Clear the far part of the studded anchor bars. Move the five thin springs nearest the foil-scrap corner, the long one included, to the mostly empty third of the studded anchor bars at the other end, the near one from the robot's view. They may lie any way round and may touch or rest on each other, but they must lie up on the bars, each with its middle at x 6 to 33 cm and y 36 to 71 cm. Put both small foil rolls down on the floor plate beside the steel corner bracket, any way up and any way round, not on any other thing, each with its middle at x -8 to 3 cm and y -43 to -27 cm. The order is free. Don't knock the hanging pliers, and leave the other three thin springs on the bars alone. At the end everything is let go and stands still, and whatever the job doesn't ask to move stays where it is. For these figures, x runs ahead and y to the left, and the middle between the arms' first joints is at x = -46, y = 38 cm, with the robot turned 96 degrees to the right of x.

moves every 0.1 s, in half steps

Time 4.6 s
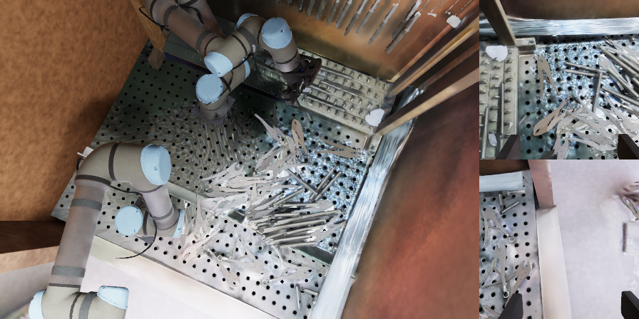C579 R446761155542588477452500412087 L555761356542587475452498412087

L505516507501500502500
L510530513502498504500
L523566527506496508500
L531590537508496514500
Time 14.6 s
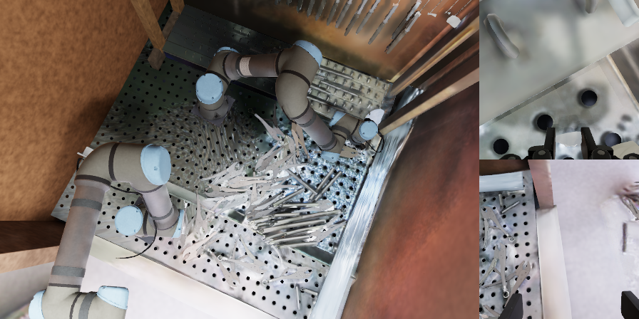C579 R446761155542588477452500412087 L643894349513599510561500420027

L498516501500500500514
L500506500500500500511
L500500500500500500511
L500500500500500500505
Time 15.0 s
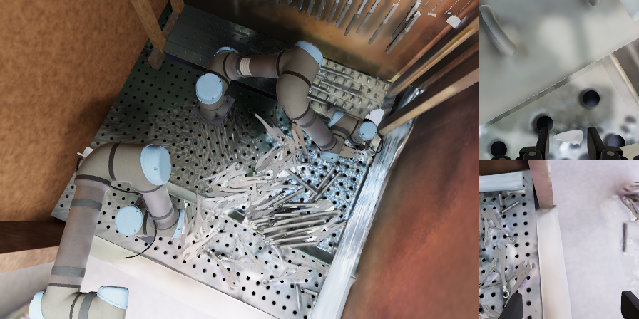C579 R446761155542588477452500412087 L642896349513599510561500420038

hold
hold
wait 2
L500482500
L500464500
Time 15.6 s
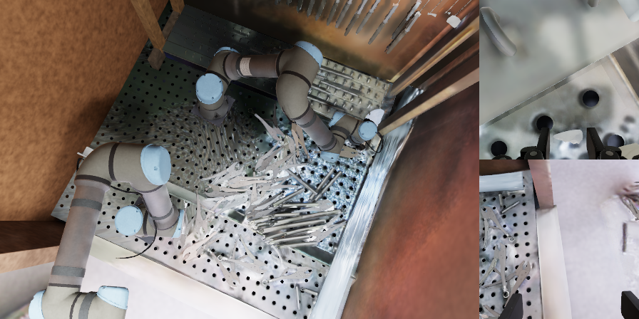C579 R446761155542588477452500412087 L643894349513599510561500420037

L500422500
L500394500
L498372501
L500368500
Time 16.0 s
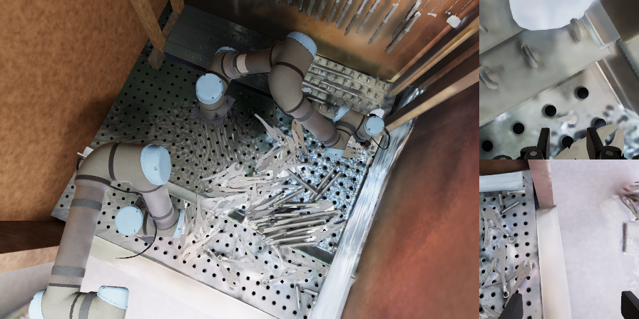C579 R446761155542588477452500412087 L642876350513599511561500420037

L484392518500512500486
L468416536498524501486
L432458573496546506486
L413478595495560509500
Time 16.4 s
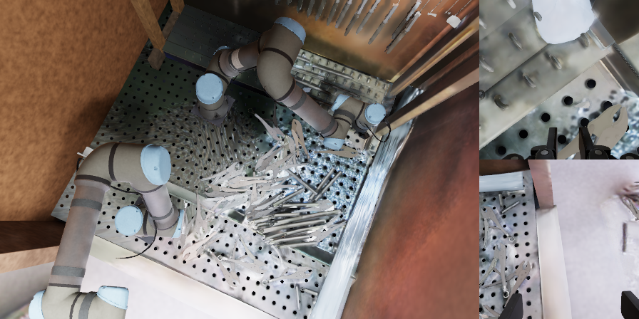C579 R446761155542588477452500412087 L634863358513599507545500410023

L395498615497570512500
L395502615497572512500
L393504619497572512500
L392504617498572512500
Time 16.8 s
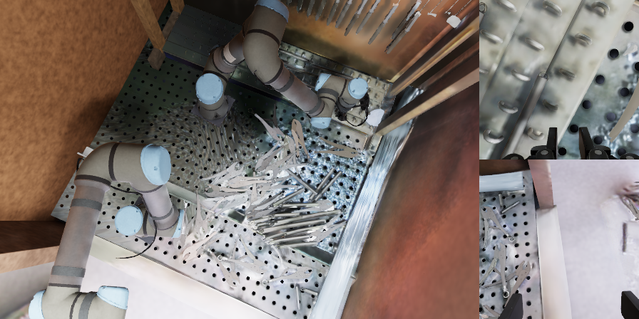C579 R446761155542588477452500412087 L615863379506600500500500400023

L399504609500566511500
L408504599502562510500
L433502573501546508500
L451500554502532504500
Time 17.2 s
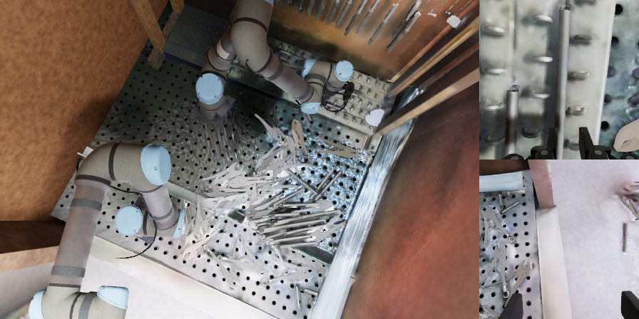C579 R446761155542588477452500412087 L600864395500600500465500406023

L478500525501514502500
L490500511
hold
hold
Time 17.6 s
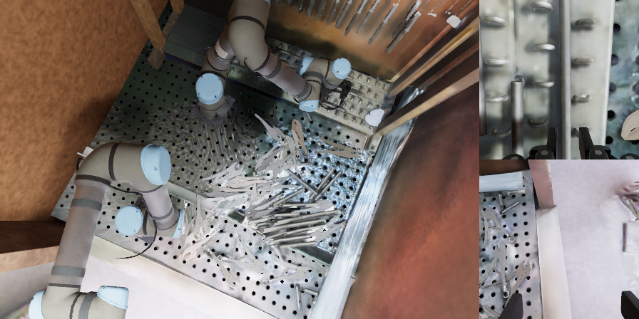C579 R446761155542588477452500412087 L598864398500600500461500408023

hold
L500514500
L501530502
L501544502
L500548500
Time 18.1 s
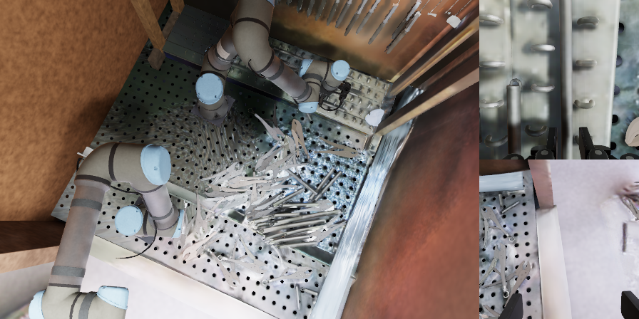C579 R446761155542588477452500412087 L598869398500600500461500408023

L498544501
L498540501
L498528501
L498520501
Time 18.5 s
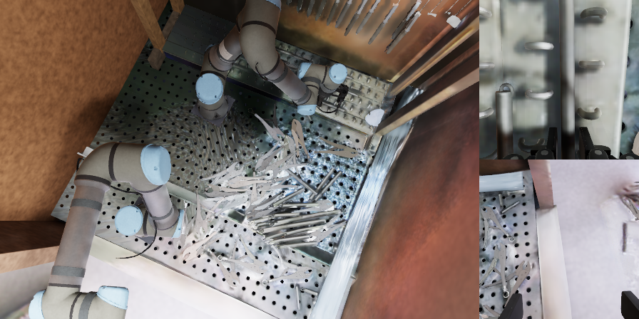C579 R446761155542588477452500412087 L598875398500600500461500408023

L498510501500498500477
L498506501500498500477
L498502501500498500478
L498502501500500500487
